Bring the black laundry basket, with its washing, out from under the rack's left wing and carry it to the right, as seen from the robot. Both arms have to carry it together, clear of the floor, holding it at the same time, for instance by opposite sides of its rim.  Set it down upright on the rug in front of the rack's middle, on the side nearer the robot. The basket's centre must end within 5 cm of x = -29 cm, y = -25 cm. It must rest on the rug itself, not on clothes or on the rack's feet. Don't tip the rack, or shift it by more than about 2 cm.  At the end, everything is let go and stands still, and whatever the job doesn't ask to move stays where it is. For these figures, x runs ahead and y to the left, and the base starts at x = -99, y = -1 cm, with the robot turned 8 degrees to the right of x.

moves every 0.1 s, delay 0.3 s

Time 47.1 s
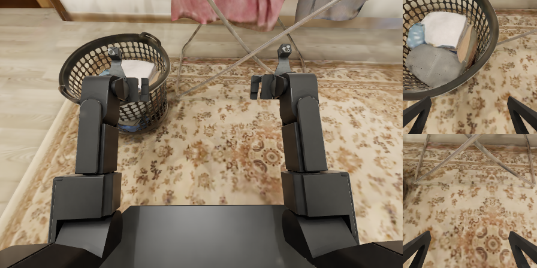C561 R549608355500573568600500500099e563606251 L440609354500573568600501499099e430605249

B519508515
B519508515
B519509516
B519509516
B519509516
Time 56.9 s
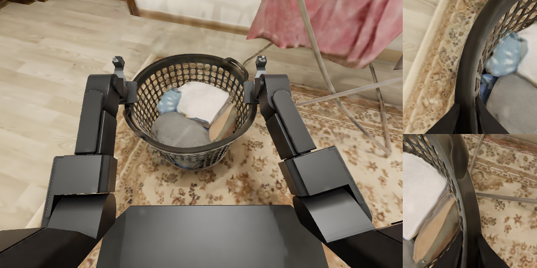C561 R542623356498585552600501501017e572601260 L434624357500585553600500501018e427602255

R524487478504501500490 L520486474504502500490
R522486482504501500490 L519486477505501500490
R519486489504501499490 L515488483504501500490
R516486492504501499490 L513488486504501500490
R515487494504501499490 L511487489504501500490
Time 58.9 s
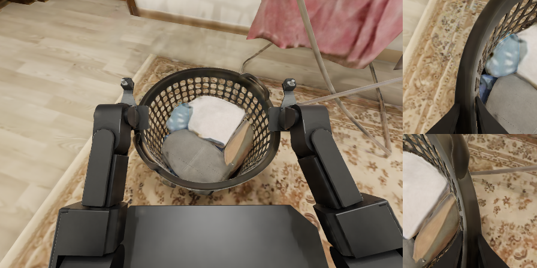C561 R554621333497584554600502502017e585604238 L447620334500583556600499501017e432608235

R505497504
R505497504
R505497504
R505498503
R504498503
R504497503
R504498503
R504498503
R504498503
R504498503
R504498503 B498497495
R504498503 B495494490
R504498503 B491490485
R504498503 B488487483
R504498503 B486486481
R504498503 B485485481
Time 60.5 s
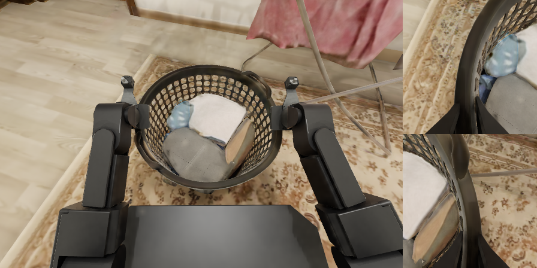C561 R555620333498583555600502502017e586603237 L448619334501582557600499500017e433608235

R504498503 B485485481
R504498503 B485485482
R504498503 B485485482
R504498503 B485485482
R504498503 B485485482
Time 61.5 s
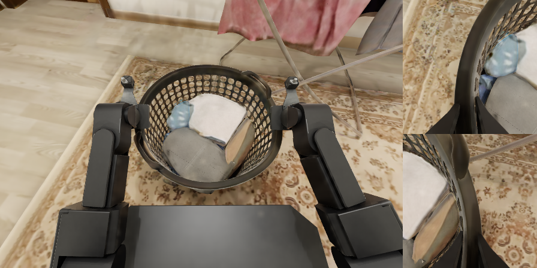C561 R555620333498583555600502502017e586603238 L448619334501582557600499500017e433608235

R504498503 B485486482
R504498503 B485486482
R504498503 B485485482
R504498503 B485485482
R504498503 B485485482
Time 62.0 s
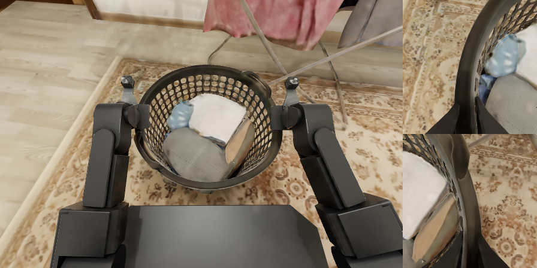C561 R555620333498583555600502502017e586603238 L448619334501582557600499500017e433608235

R504498503 B485485481
R504498503 B485485481
R504498503 B485485481
R504498503 B485485482
R504498503 B485485482
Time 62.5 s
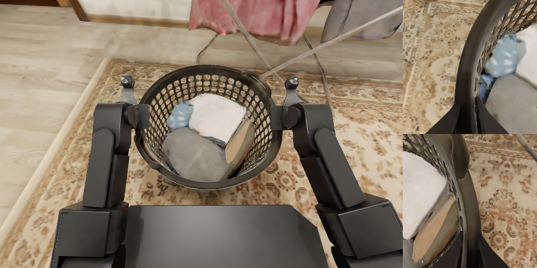C561 R555620333498583555600502502017e586603238 L448619334501582557600499500017e433608235

R504498503 B485485482
R504498503 B485485482
R504498503 B485485481
R504498503 B485485481
R504498503 B485485482
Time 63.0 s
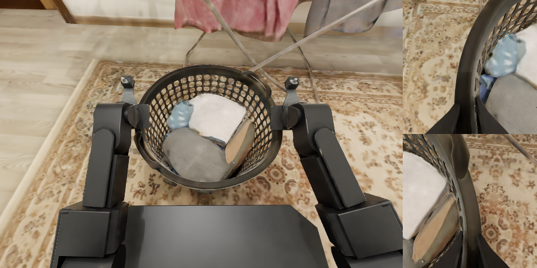C561 R555620333498583555600502502017e586603238 L448619334501582557600499500017e433608235

R504498503 B485485482
R504498503 B486485482
R504498503 B489488487
R504498503 B492492492
R504498503 B495496496
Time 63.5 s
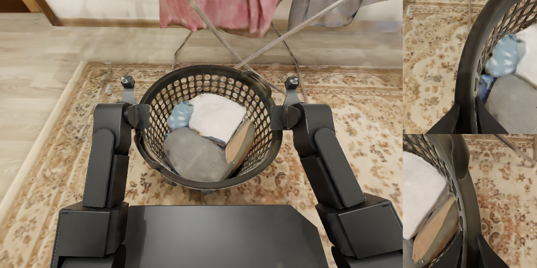C561 R555620333498583555600502502017e585603239 L448619334501582557600499500017e432608235

R503498503
R502498503
R502498503
R502498503
R512498501500503499490 L508500506500502501490
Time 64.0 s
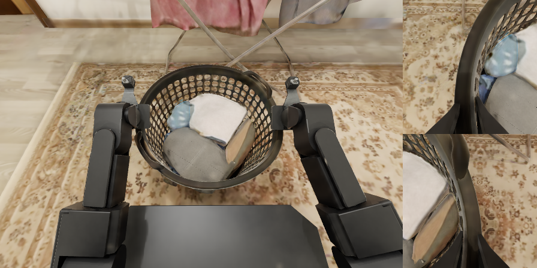C561 R555620333498583555600502502017e586603238 L448619334501582557600499500017e434608236

R521498499500505499490 L518500512500504501490
R532498497501507499490 L528502517499506500490
R535499496501508500490 L532502522499507500490
R525499497501506500490 L521503516499505500490
R523498497501506500490 L521504515499505500490
R526499496501506500490e514494493 L524504517499505500490
R531499496501507500490e517493493 L529503521499506500490
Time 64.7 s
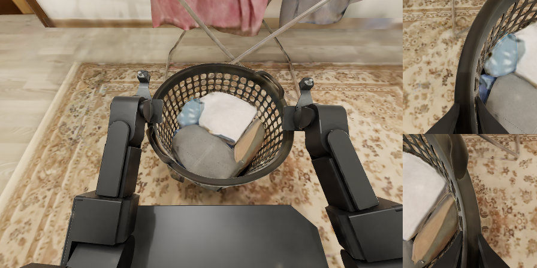C561 R566620332503583555600501493018e590602235 L460619341505582557600499491018e437608242

R532498497501507499490 L530504522498506500490
R529500497500507499490 L530504523498506501490
R528501497500507499490 L528505522498505501490e504490528
R529504497500506500490 L529508522498505500490e503489528
R528508497499507501490 L528509522499506501490
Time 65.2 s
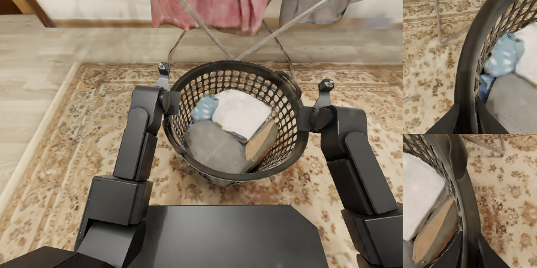C561 R578620330508583555599501483018e595600232 L473619349511582556598500482018e442606252

R526510497498507500490 L526510521498506501490
R525515499499506499490 L526515521498506500490
R523519500499505500490 L524518521498505500490
R520520500498505500490 L519520516497504501490
R515517498498504500490 L513517511497502501490e498489519
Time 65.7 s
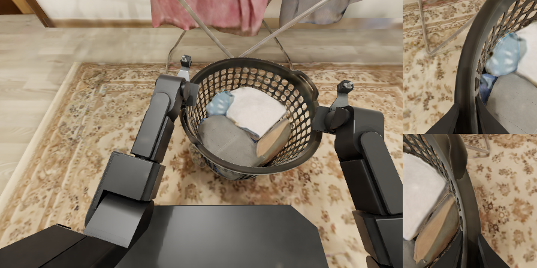C561 R589621331514582555597501474018e598599230 L486621359516581556596500473018e446602263

R509517499e503499499 L506516507e493492514
R504517499e501499499 L500515506
R500518499 L496517503
R499517498 L496516502
R499516498 L495513503
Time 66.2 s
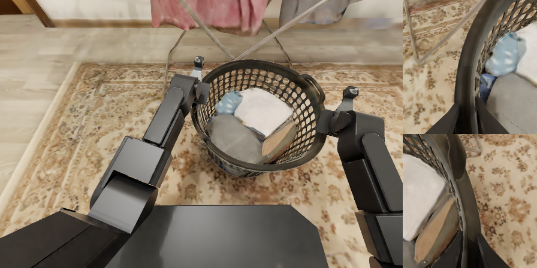C561 R595627331516582555595502469018e598598229 L493628364519581555595499469018e447599269

R499515497 L495513503e492495507
R498516497 L495512503e491495508
R497516497 L493511504
R496513498 L493508505
R495510498 L492506504
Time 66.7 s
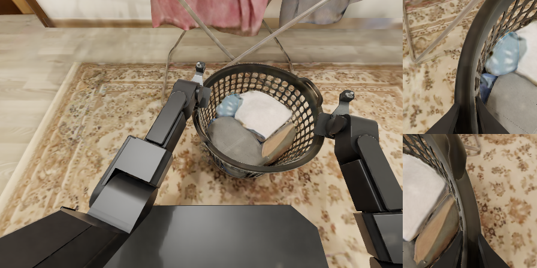C561 R597632331517582554595500469018e598598229 L495633364519582554595499469018e447598270

R494509498 L492505503
R494509498 L492505503
R494509498 L492505503
R494509498 L492505503
R494508498 L492505502
R496507497 L492505502
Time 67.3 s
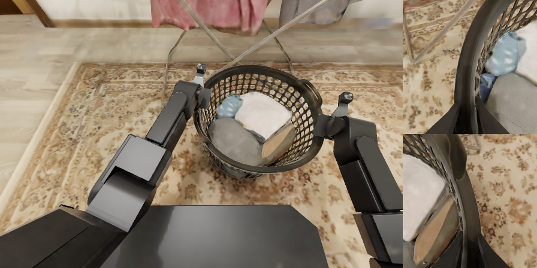C561 R597632332517582555595500469018e598599229 L495634365519582554595499468018e446598271

R497506498 L492505501
R497505498 L493504501
R498504498 L494503500
R499503498 L495502500
R499502498 L496502500
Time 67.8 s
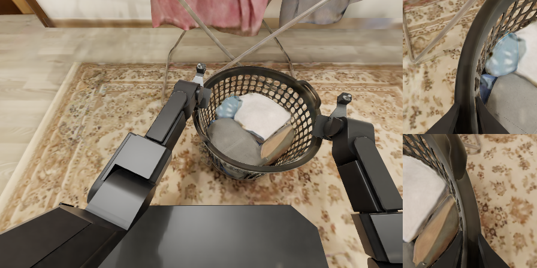C561 R596634332517582554595501469018e597599229 L494634365519582554595499468018e446597271

R499502498 L496501500
R499502499 L496502500
R499502499 L497502500
R499502499 L497501500
R499502499 L497502500
R499502499 L497502500
L497502500
L497501500
L497501500
L498501500
L498501500
L498501500
L498501500
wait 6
R501500500500500500540 L499501500500501500540
R501500500499500500540 L499501500500501500540
R500499500500500500538 L500501499499500500537
R496494502502499500517 L510500497499501498517
R496494502 L513498498500501498505
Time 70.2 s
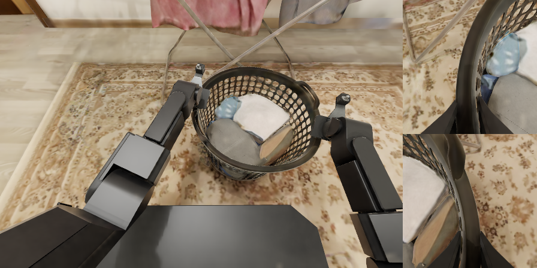C561 R597636331517584552595501468043e597599229 L491635366517582554595502468043e445597272

R497494502 L511498498
R498495502 L511498498
R498497501 L506499499
R499481500 L502483498501500499500
R498465499502499499500 L500466497
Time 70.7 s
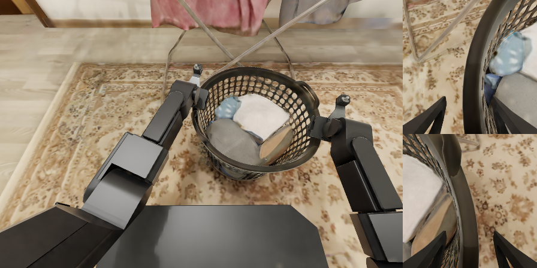C561 R596635331517583553595501468060e597599229 L492635365517583554595501468059e445597272

R500448497507499497500 L499446497507501497500
R502442493509500496500 L496441495511500497500
R499445486514500494500 L490444488515499496500
R495452479516499493500 L487454480517499495500
R495475482509499496500 L488476483510500498500e482508481
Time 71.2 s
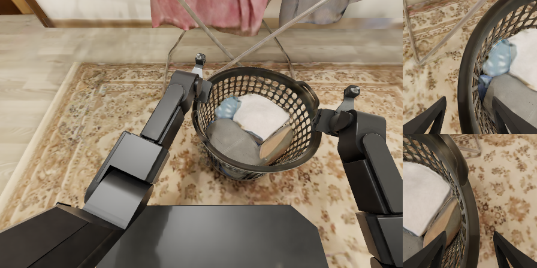C561 R595618330518580557595502468060e599598227 L494618364520579557595499467059e444598270

R498489493503499499500 L491490493504500500500e488501494
R502497500 L494498500
R503498500 L497499500
R502498500 L498499500
R502498500 L498499500
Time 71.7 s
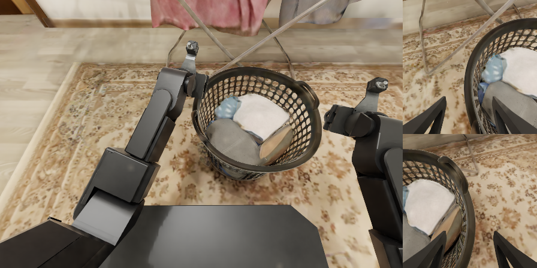C561 R593607325521570568595501469060e600598221 L491607359523570568595500468059e440601264

R502499501 L497499500
R502499501 L498499500
hold
hold
hold
hold
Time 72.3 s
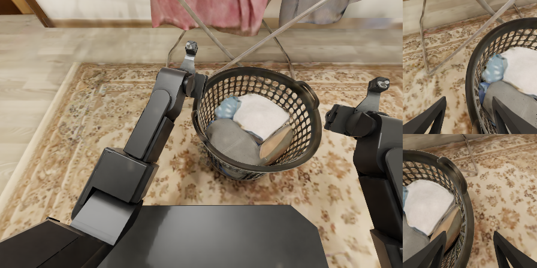C561 R594607324522570568595501469060e600597221 L490607359523570568595500468059e439601264

hold
hold
hold
hold
hold
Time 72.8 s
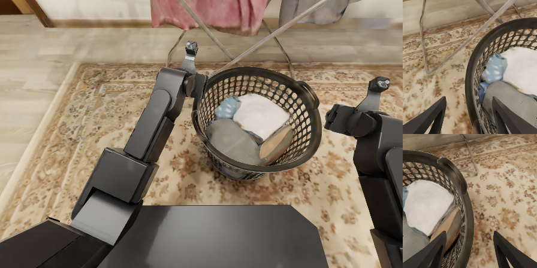C561 R594607325522570568595501469060e600597221 L490607358523570568595500468059e439601264

hold
hold
hold
hold
hold
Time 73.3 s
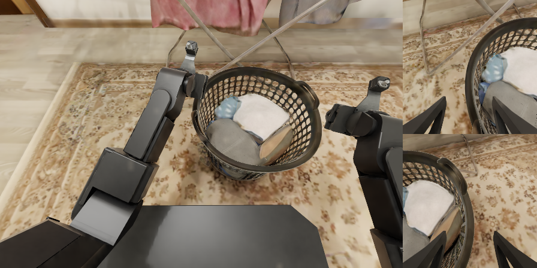C561 R594607325522570568595501469060e600597221 L490607358523570568595500468059e439601264

done
